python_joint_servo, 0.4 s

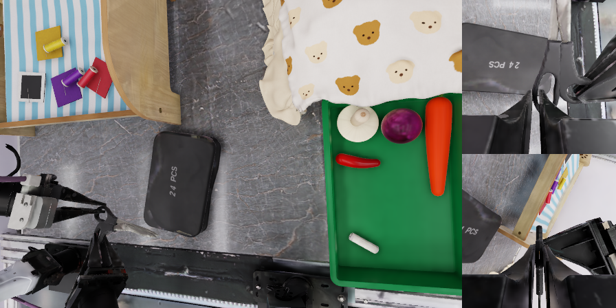R joints 87 74 55 -18 32 -76, 132 42 231, 55 66 -51, 23 47 85, 10. L joints -34 85 79 -60 47 42, 197 42 228, -18 -77 -61, -97 5 23, 7. Camera 301 -349 675, -1 29 -96, 1 -96 -29
right.servo_j([1.523, 1.293, 0.952, -0.306, 0.561, -1.321])
right.gripper.move(0.010)
left.servo_j([-0.596, 1.488, 1.386, -1.050, 0.822, 0.732])
left.gripper.move(0.007)

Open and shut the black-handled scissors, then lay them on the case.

right.servo_j([1.525, 1.292, 0.955, -0.309, 0.579, -1.311])
right.gripper.move(0.000)
left.servo_j([-0.593, 1.488, 1.392, -1.058, 0.830, 0.729])
left.gripper.move(0.000)
